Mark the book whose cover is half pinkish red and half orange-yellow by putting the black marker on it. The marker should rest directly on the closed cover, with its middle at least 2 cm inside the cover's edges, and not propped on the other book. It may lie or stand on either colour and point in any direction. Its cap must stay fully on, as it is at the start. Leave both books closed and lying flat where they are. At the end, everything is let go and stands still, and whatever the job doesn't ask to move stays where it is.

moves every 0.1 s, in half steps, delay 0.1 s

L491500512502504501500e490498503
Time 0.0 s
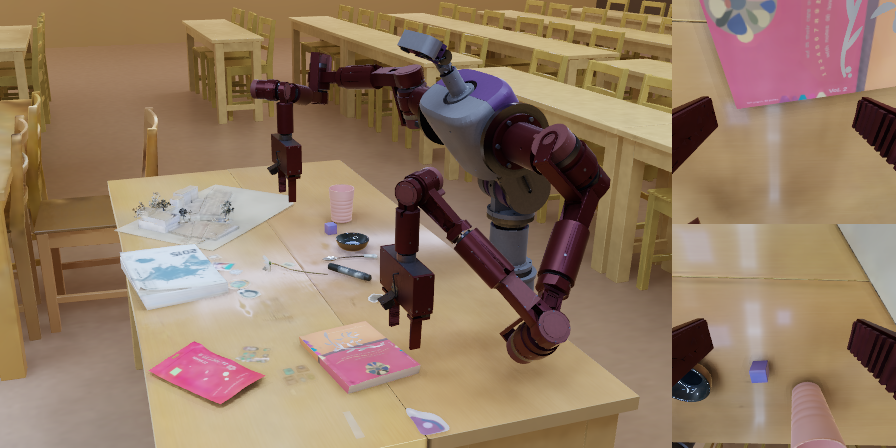C519 R463670795501600500467500594092e485609881 L533682606500600502466498594092e594665577

L465496545506512502500e464494510
L435492591511524506500e429486521
L411484638514536507500e398476533
L402474675514544507500e371458545
L410466701512550507500e360440558
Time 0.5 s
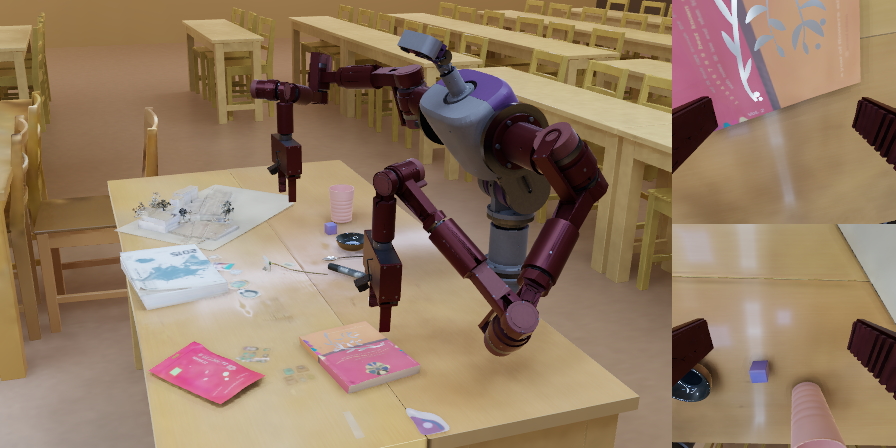C519 R463670795501600500467500594092e485609881 L519681629498599511488489599092e579660583

L424460721511556506500e351420571
L446462725504556506500e355400583
L468470716498552506500e365384596
L488482698492546504500e383374604
L499494668486540503500e405372608
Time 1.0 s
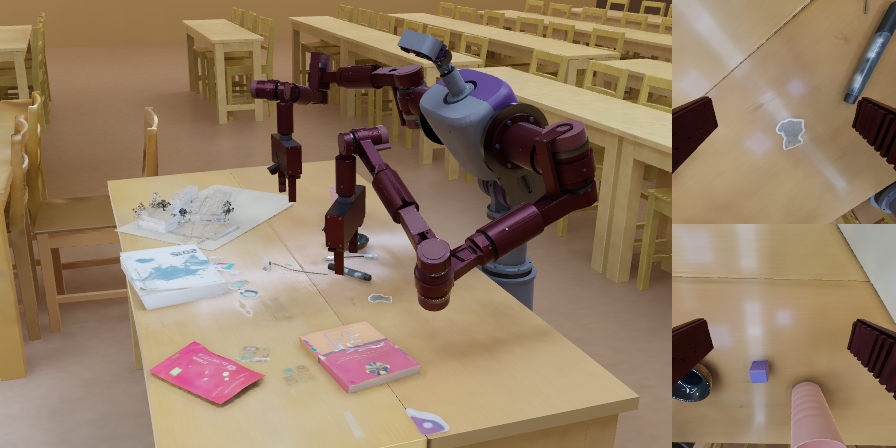C519 R463670795501600500467500594092e485609881 L504674687502599516537484592092e544638603

L504506636483534505500e427378607
L505514604483526505500e450392597
L501518575483518505500e467410584
L499516549487510506500e481434563
L497508525492504505500e491460535
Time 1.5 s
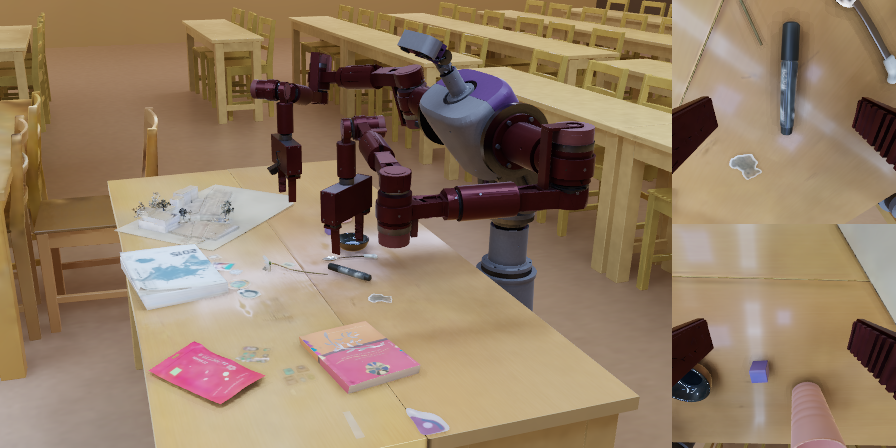C519 R463670795501600500467500594092e485609881 L506678717501600502559498580092e528611627

L497500508e497486514
L496498501
L496496501
L496496501
L496496499
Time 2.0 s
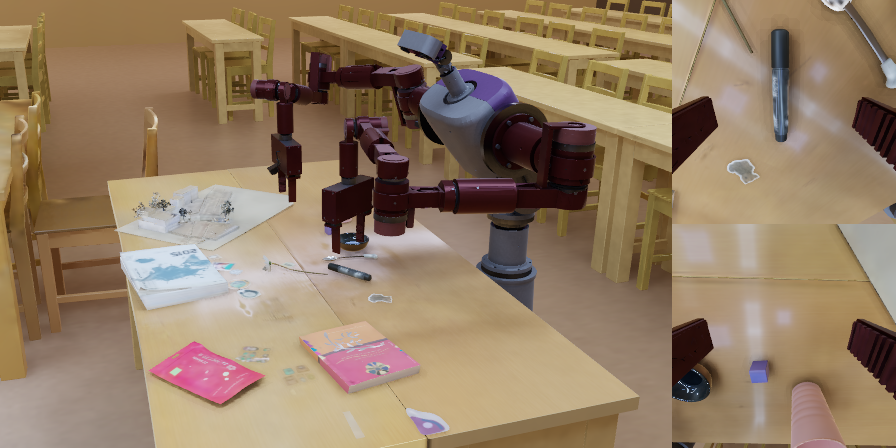C519 R463670795501600500467500594092e485609881 L506679719500600499561501579092e527607632

hold
hold
L501512498500500500460
L501524496500502500460
L501528496501500498473
L501524496500500500487
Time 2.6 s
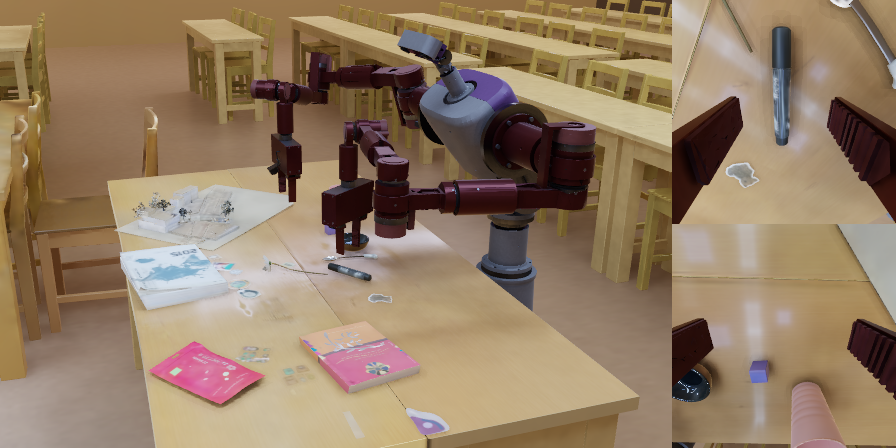C519 R463670795501600500467500594092e485609881 L506681719500600499561501579057e527608631

L501524496500500500494
L501526496
L501528496
L501524496
L501524496
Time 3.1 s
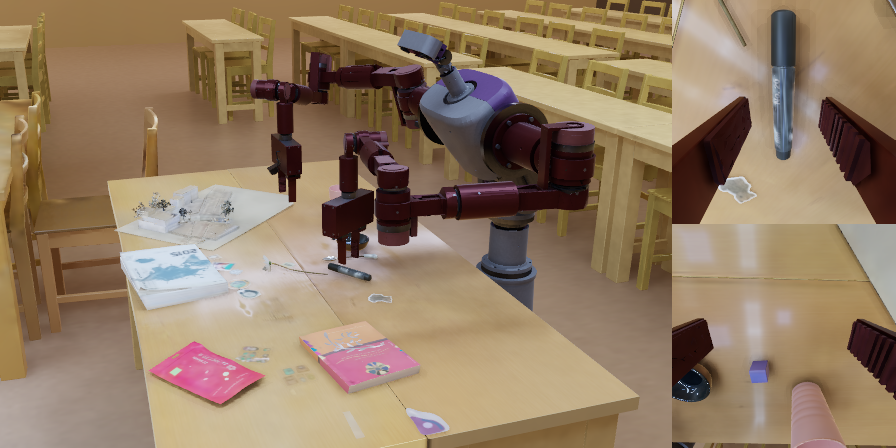C519 R463670795501600500467500594092e485609881 L506688718500600500561500579045e528612630

L501526498
L501528498
L501524498e501502496
L500518500e501498498
L498514499
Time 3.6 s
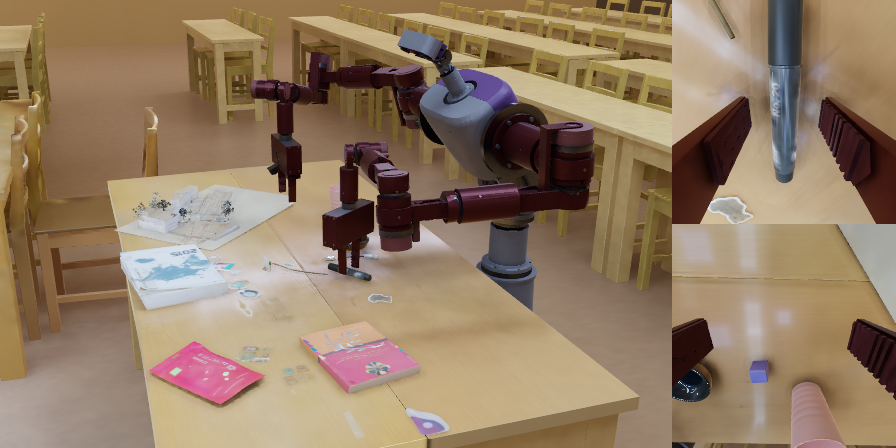C519 R463670795501600500467500594092e485609881 L507695717500600500561500579045e528615630

L500510500
L500508500
L500504500500500500460
L500500500500500500460
L500500500500500500477
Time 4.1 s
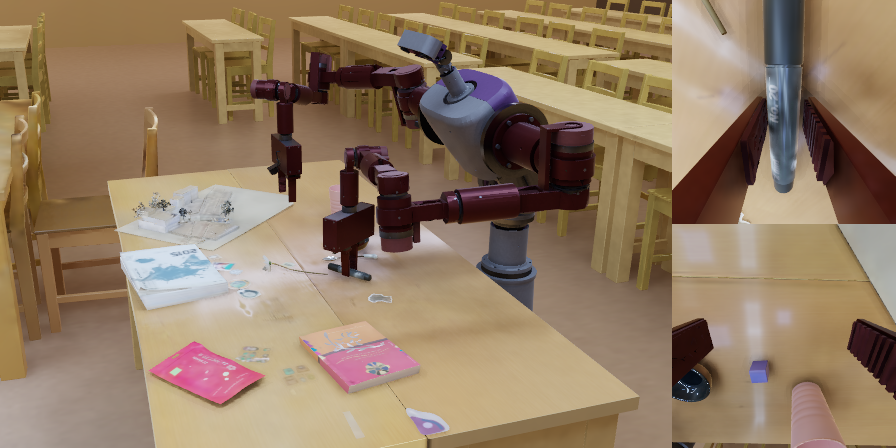C519 R463670795501600500467500594092e485609881 L507697718500600500561500579021e528615630

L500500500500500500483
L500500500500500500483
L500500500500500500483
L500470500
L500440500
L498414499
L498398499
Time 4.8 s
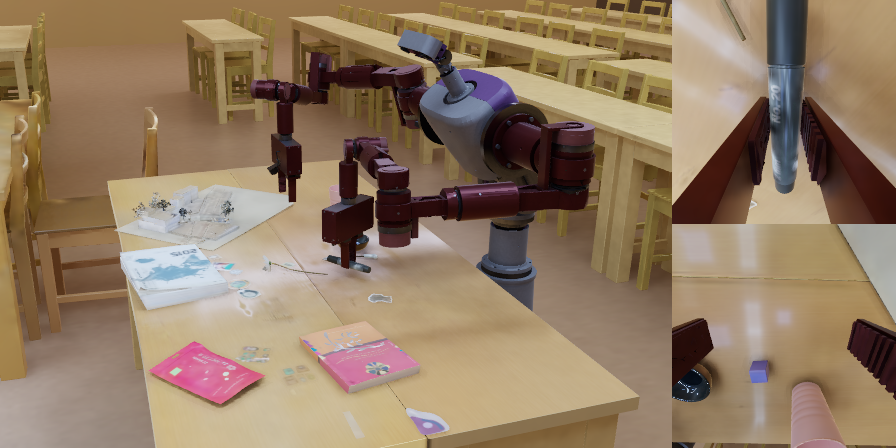C519 R463670795501600500467500594092e485609881 L506689717500600499560500580018e528611629

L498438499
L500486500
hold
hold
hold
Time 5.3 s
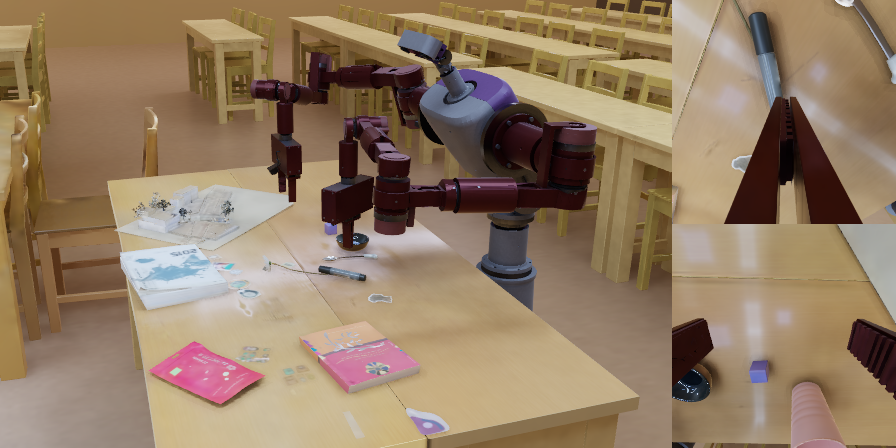C519 R463670795501600500467500594092e485609881 L506678717500600500560500580000e527605629

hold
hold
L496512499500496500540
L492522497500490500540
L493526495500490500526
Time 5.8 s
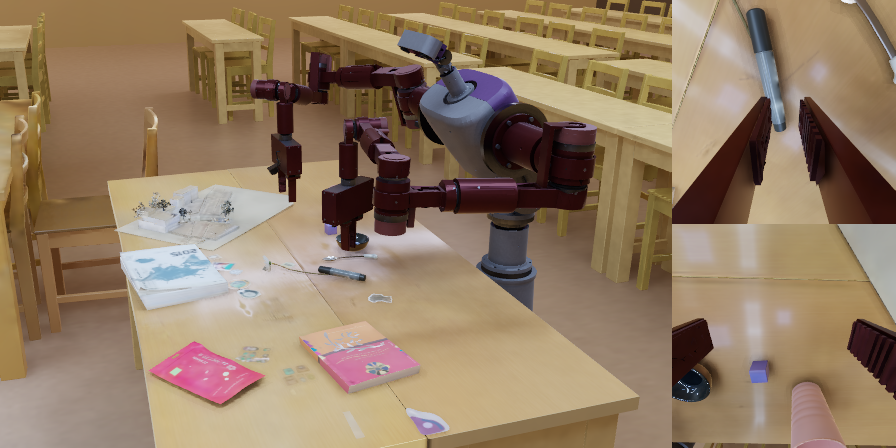C519 R463670795501600500467500594092e485609881 L506680717500600499559500581029e527606629

L491526495500490500500
L493526495500488500500
L493526495500488500500
L495526496500490500500
L495528496500490500500
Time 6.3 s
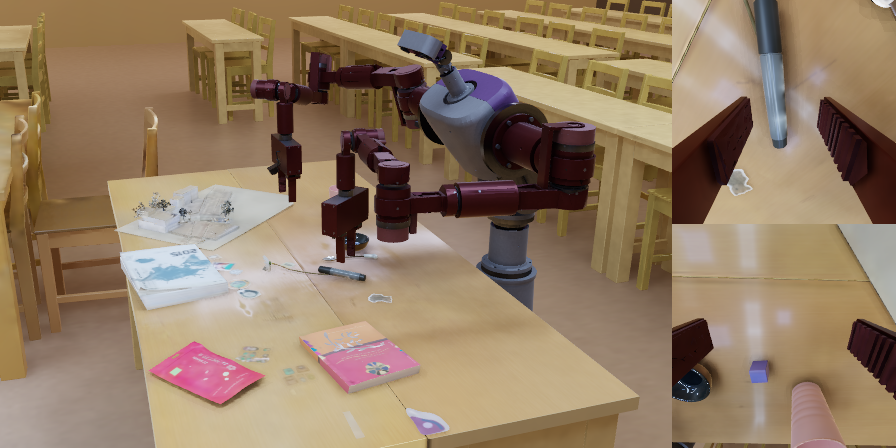C519 R463670795501600500467500594092e485609881 L504686716500600499550500587043e528610629

L494528498500488500500
L496528499500494500500
L498528499
L498528499
L498522499
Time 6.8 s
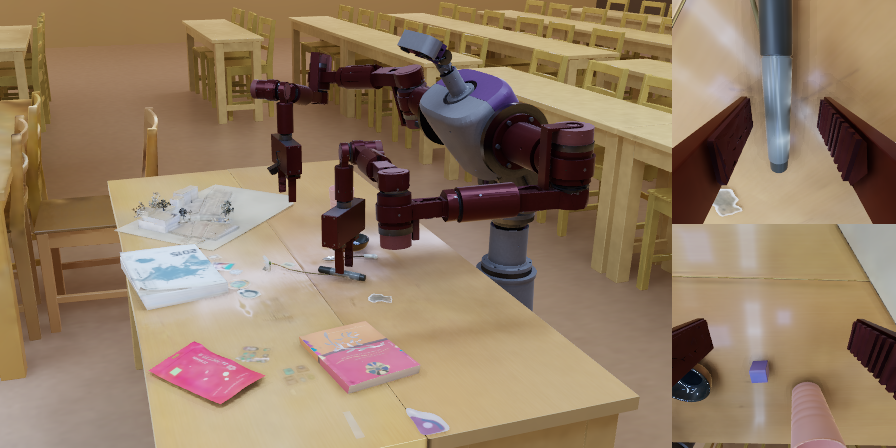C519 R463670795501600500467500594092e485609881 L503694715500600499545500589043e528613629

L500516500
L500512500
L500508500
L500504500500500500460
L500502500500500500460
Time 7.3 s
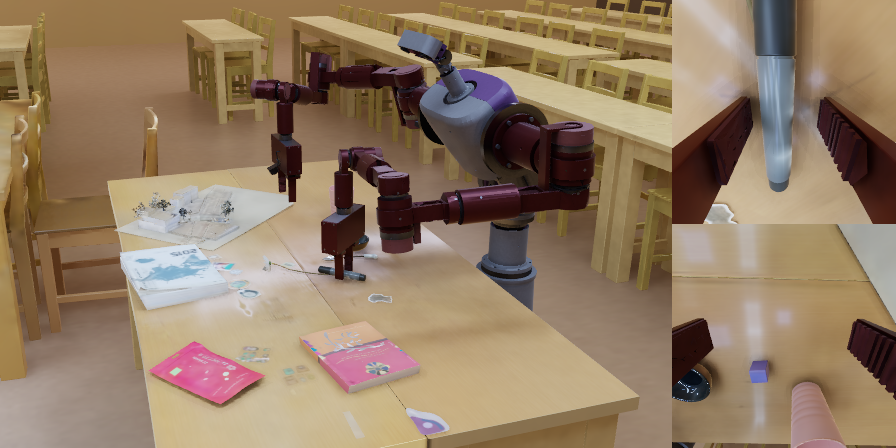C519 R463670795501600500467500594092e485609881 L503697715500600499545500589032e528615629

L500500500500500500478
L500500500500500500483
L500500500500500500483
L500500500500500500483
L500470500
L500440500
L498412499
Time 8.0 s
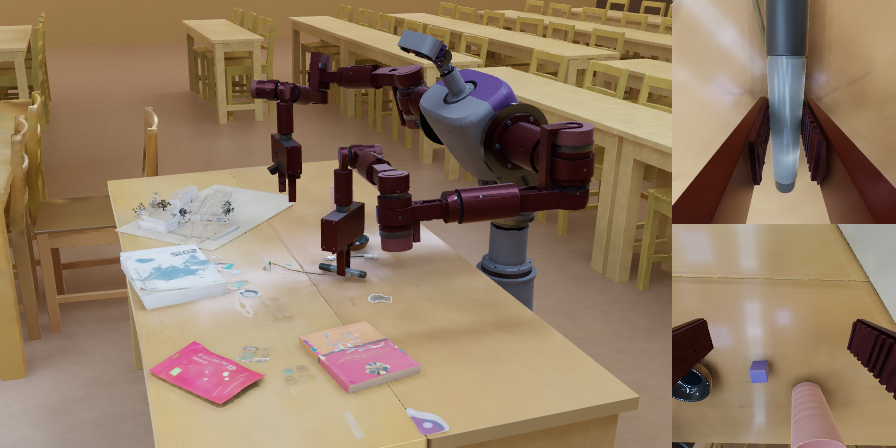C519 R463670795501600500467500594092e485609881 L503694715500600499545501589018e528613629

L498398499
L498442499
L500484500e501480498
Le501490498
hold
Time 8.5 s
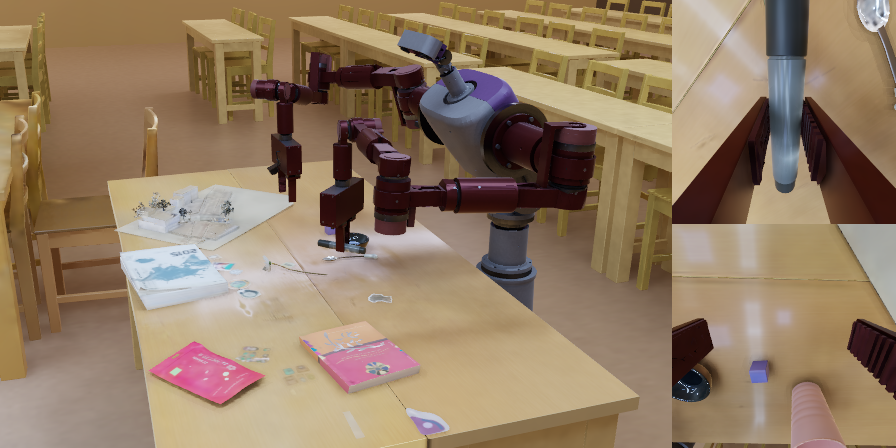C519 R463670795501600500467500594092e485609881 L502679715500600499544501590018e528605628

hold
hold
L496498492502498501490e502502490
L485496465503494499490e507510464
L474496427505486498490e516520431
L468496390507480498490e531530398
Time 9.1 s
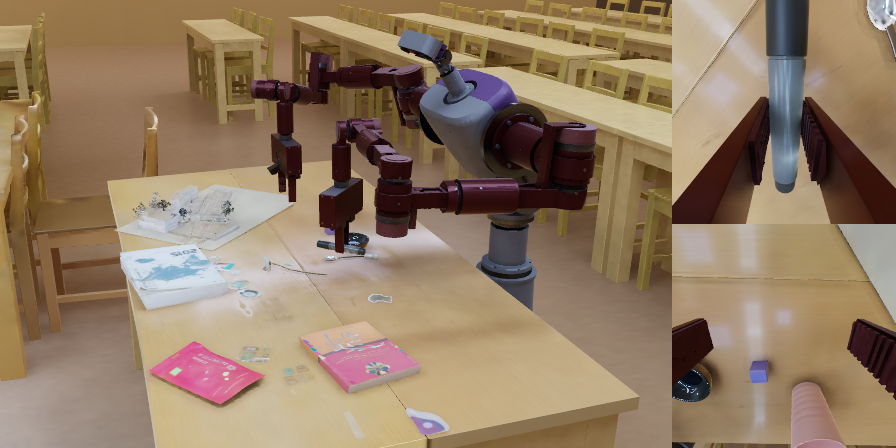C519 R463670795501600500467500594092e485609881 L501678710501600501542499591018e529606622

L467498356505476498490e544538378
L473502328504472499490e564544366
L484506309504468499490e584546358
L499512293503464499490e602544360
L518514287500464500490e618542368
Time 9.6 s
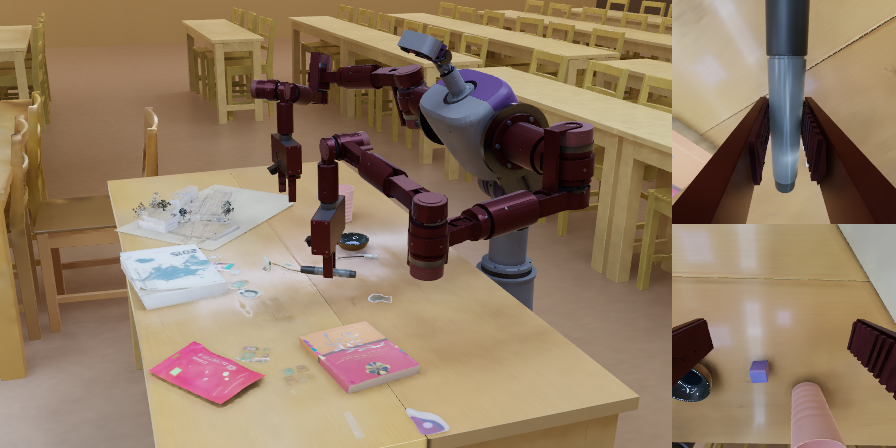C519 R463670795501600500467500594092e485609881 L495678668501600506518494598018e545616591

L535514298496466499490e624534388
L551514308494468498490e627528403
L560512330494472498490e622520421
L558508359494476500490e607512439
L548504398494482500490e583506460
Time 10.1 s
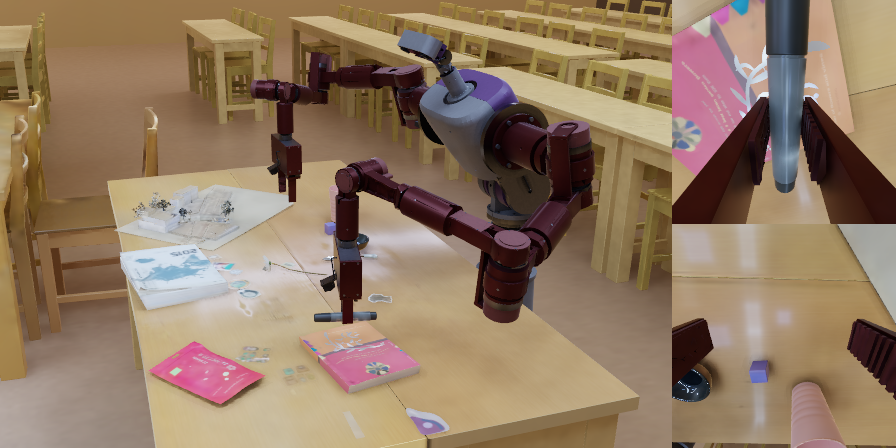C519 R463670795501600500467500594092e485609881 L504681622500600502492498600018e574624565

L531504439496488499490e548502479
L513502477e520502492
L503500497
hold
hold
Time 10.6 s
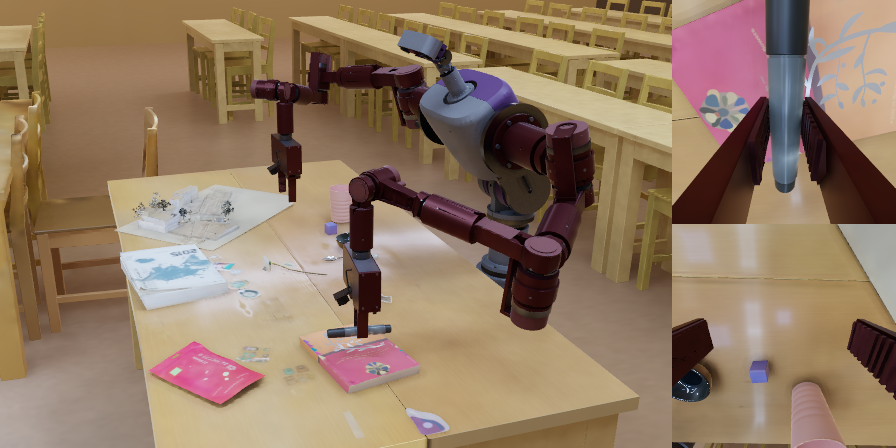C519 R463670795501600500467500594092e485609881 L511682607501600500482500598018e585625560

hold
L500510500
L498518499
L500518500
L500516500
L500516500
L500514500
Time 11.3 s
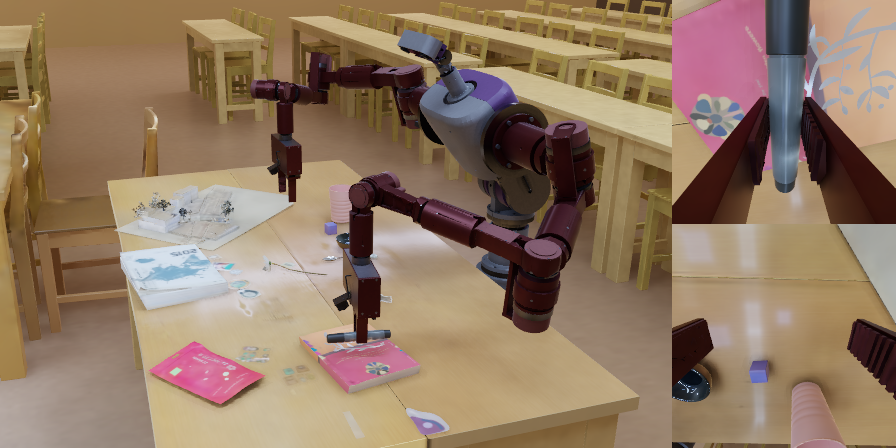C519 R463670795501600500467500594092e485609881 L511686608500600500483500598018e586626560

L500512500
L500510500
L500510500
L500510500
L500508500
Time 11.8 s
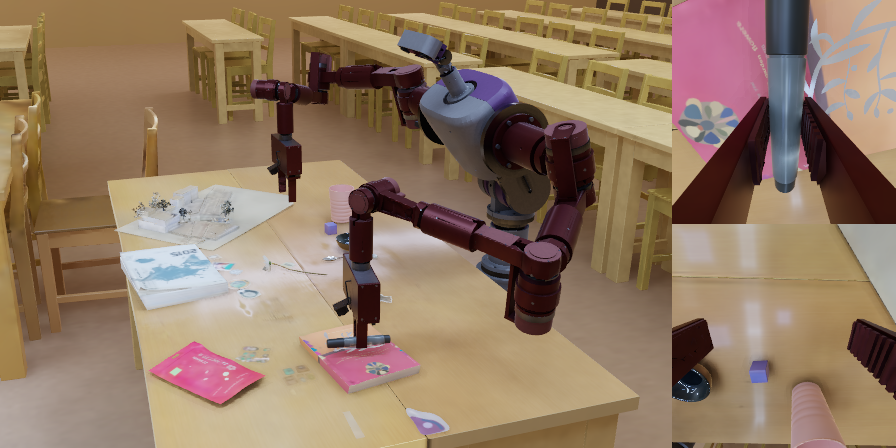C519 R463670795501600500467500594092e485609881 L511688608500600500483500599018e586627560

L500508500
L502508501
L500506500
L500504500e501514503
L500504500e501514503
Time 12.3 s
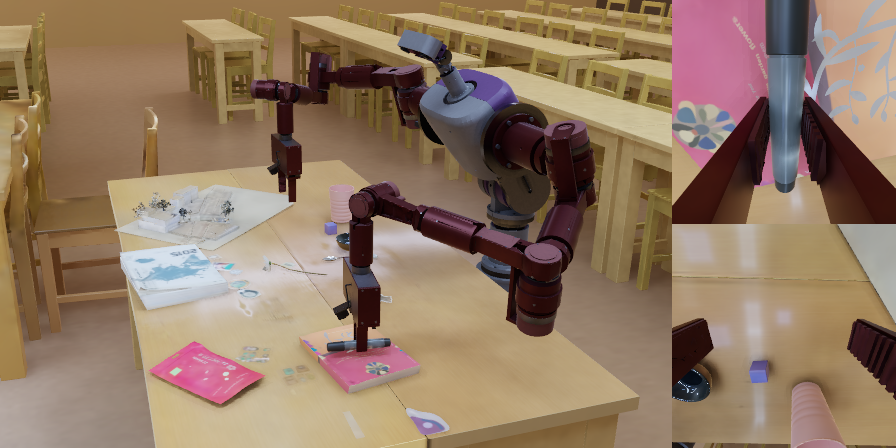C519 R463670795501600500467500594092e485609881 L511690608500600500483500598018e586628560

L499506502
L499506502
L500504500
L500504500
L500506500
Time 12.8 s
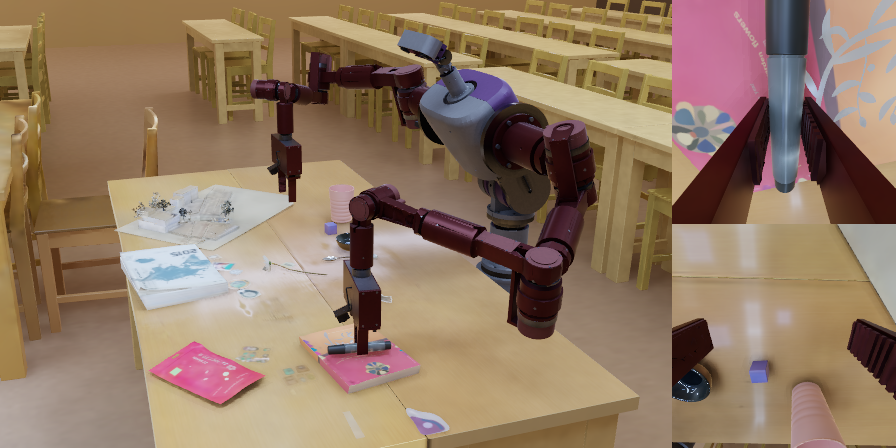C519 R463670795501600500467500594092e485609881 L511692607500600500482501598018e587630560

L500506500
L500504500
L500504500
hold
hold
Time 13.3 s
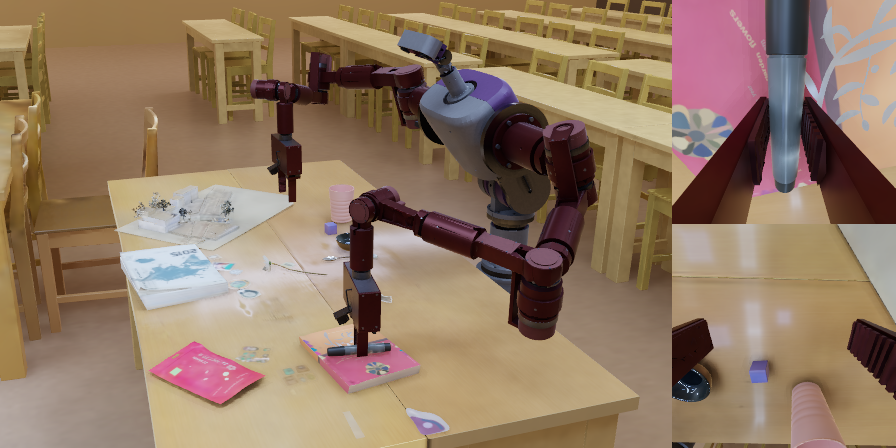C519 R463670795501600500467500594092e485609881 L511693607500600500482500598018e587630560

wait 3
L500500500500500500527
L500500500500500500527
L500500500500500500515
hold
hold
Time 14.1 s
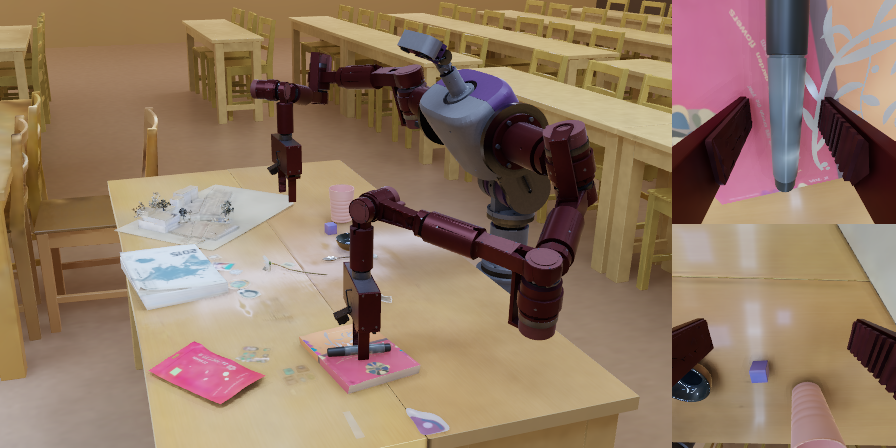C519 R463670795501600500467500594092e485609881 L511693607500600500483500598044e587630560

hold
L500474500
L500444500
L498418499
L498404499
L497440501
L499486502
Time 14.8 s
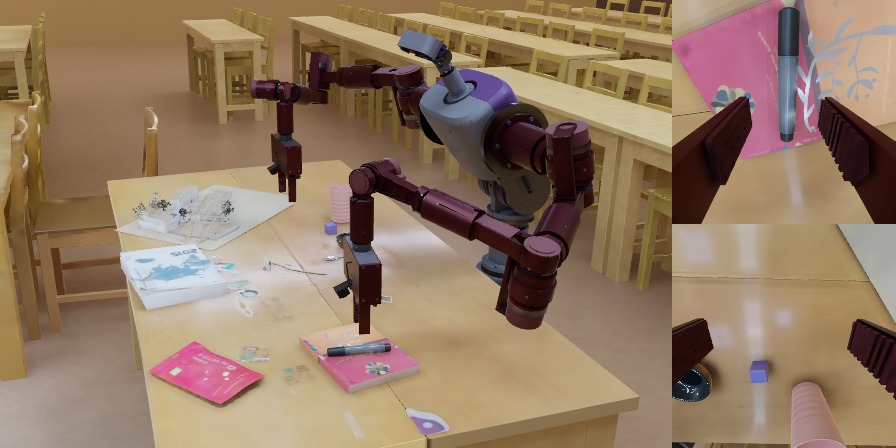C519 R463670795501600500467500594092e485609881 L511677607500600499483501598044e584624560

hold
hold
hold
hold
hold
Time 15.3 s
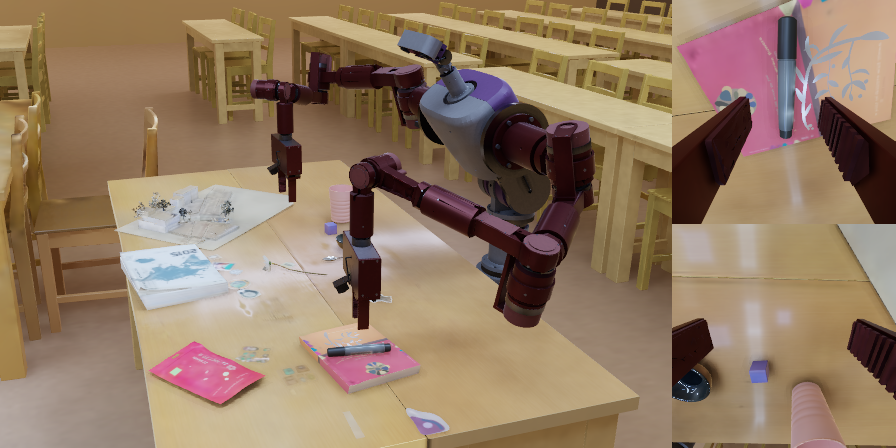C519 R463670795501600500467500594092e485609881 L511675607500600499482501598044e584624560

hold
hold
hold
hold
hold
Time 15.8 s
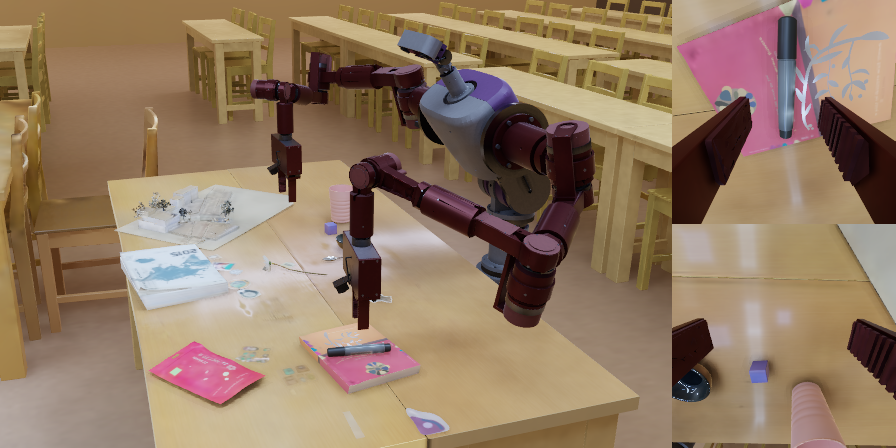C519 R463670795501600500467500594092e485609881 L511675607500600499482501598044e584624560

hold
hold
hold
hold
hold
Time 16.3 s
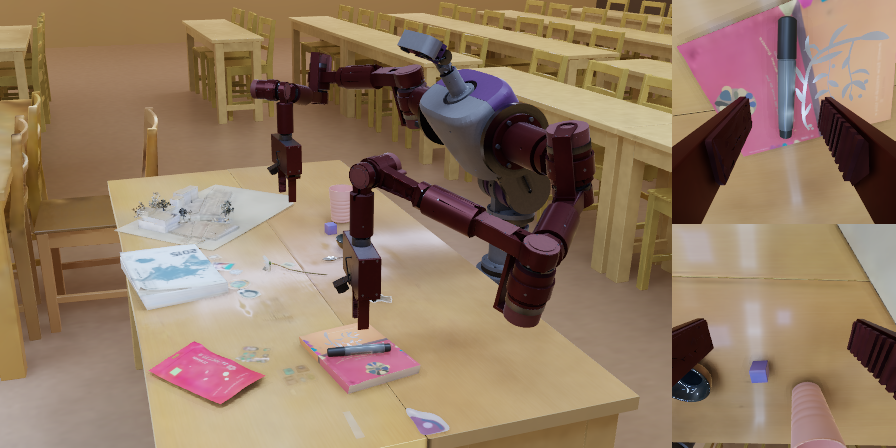C519 R463670795501600500467500594092e485609881 L511675607500600499482501598044e584624560

done
